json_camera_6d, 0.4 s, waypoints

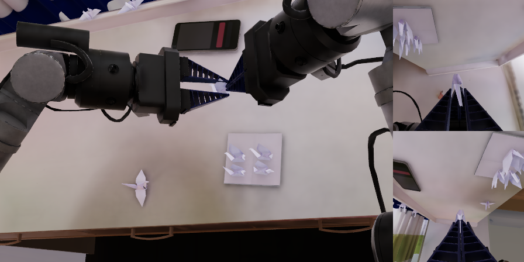R 58 -72 655, -38 24 89, 5 97 -24, 4. L 42 -70 658, 93 5 37, -5 -97 25, 23. Camera 726, -31 -33 -89
{"right": {"position": [0.058, -0.072, 0.655], "rotation": [0.924, 0.043, 0.379, 0.053, 0.969, -0.241], "gripper": 0.004}, "left": {"position": [0.042, -0.070, 0.658], "rotation": [-0.366, 0.246, 0.897, -0.047, -0.968, 0.246], "gripper": 0.023}}

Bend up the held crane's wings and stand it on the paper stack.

{"right": {"position": [0.058, -0.073, 0.655], "rotation": [0.925, 0.044, 0.378, 0.052, 0.969, -0.241], "gripper": 0.001}, "left": {"position": [0.029, -0.070, 0.655], "rotation": [-0.366, 0.246, 0.897, -0.047, -0.968, 0.246], "gripper": 0.030}}
